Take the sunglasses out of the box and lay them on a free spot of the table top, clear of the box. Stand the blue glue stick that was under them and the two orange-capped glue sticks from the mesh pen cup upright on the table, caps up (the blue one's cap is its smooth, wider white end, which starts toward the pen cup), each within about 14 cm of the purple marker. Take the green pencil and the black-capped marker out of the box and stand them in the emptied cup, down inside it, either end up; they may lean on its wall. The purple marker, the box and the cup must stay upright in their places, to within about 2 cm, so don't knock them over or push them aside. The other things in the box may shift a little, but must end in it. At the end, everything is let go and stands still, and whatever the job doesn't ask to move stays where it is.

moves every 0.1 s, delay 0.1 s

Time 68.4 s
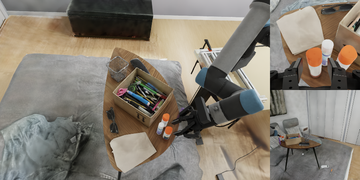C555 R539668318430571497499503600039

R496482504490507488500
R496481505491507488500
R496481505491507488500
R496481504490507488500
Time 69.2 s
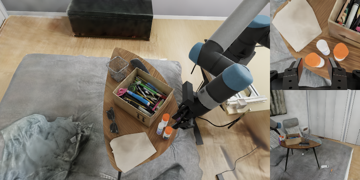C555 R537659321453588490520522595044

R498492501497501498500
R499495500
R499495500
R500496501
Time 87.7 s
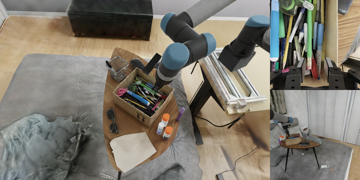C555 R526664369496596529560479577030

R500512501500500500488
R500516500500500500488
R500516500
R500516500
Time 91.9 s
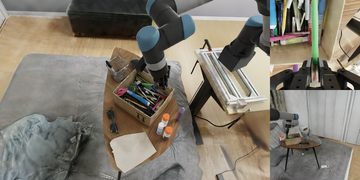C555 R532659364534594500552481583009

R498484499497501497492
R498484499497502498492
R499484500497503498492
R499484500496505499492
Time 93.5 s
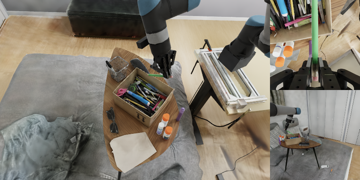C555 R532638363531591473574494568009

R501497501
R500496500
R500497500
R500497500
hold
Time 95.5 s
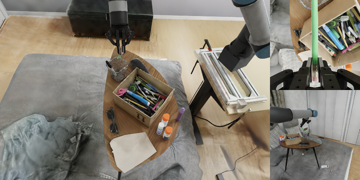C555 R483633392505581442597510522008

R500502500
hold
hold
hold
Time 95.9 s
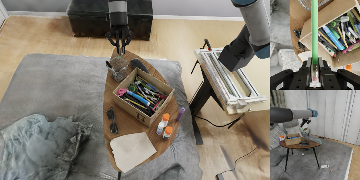C555 R482634393505581442597510522008

hold
R498505500497505501492
R496509501494510501492
R495513502492515501492
R494511503492517501492
R495511504492518502492
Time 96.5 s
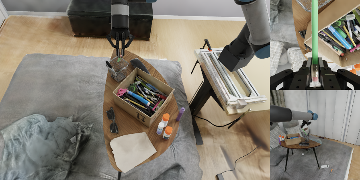C555 R481638393497577436599512509008

R494511504491518502492
R495511504491517502492
R494511504491517502492
R495510504492517502492
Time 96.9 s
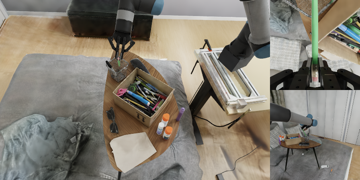C555 R479644394480570431598514486008

R495510504491517502492
R495510504491517502492
R495512504491517502492
R494514504491517501492
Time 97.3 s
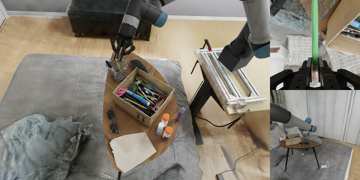C555 R476648395464561430592514464008

R494515505491517501492
R495515504493514500492
R497515504495511500492
R499513502498505500492
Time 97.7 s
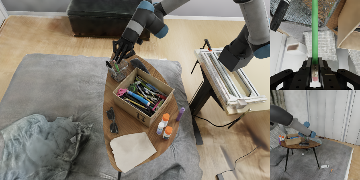C555 R474652396449554433583511446008

R501513501
R501511499
R501510499
R501506500
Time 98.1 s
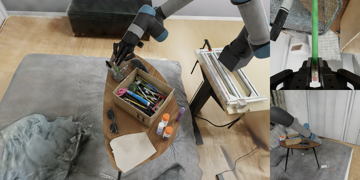C555 R474656396447553434582510443008

R501503500
R501502500499500499516
R501502500499500499516
R501502500500500500516
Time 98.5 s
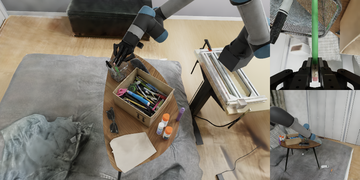C555 R474657396447553434582510443013

R500501500500500500507
hold
hold
R502496503
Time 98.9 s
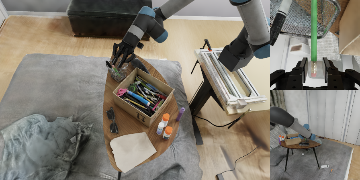C555 R474657396447553433582509443024

R505492507
R507489509
R507487509
R506486508
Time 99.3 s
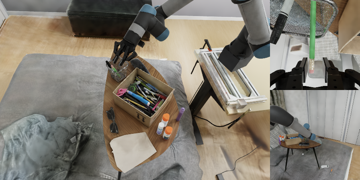C555 R476655398448553433582509443024

R506485508
R506484507
R505483507
R504482505
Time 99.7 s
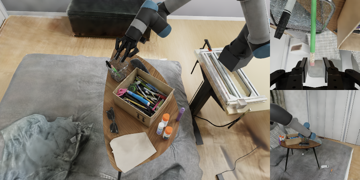C555 R478651401448553433582509443024

R504482505
R504482504
R504482505
R504482504
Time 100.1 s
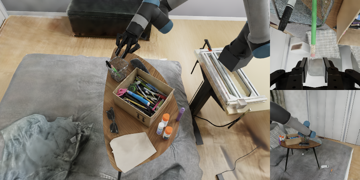C555 R479646402448553433582509443024

R504482504
R504482504500500501540
R503482504500500501540
R502487503500500500540
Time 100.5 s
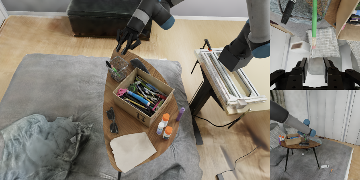C555 R480641404447553433582509443031

R501492501500500500540
R501495501500500500536
R500495501500500501524
R500495500500500501512
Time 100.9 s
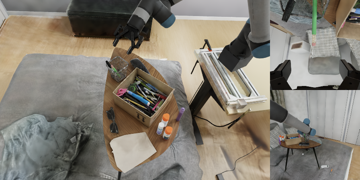C555 R480640404448553433582509443079

R500496500
R500497500
hold
hold
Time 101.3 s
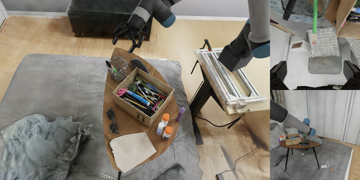C555 R480639404447553434582510443085

hold
hold
hold
hold
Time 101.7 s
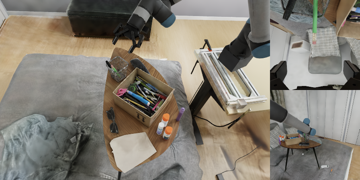C555 R480639404447553434582510443085

hold
hold
hold
hold
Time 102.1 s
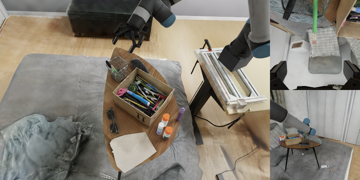C555 R480639404447553433582510443085

hold
hold
hold
hold
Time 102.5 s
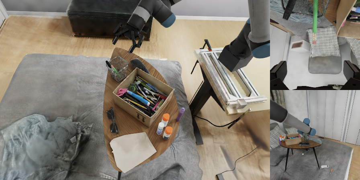C555 R480639404447553433582510443085

done
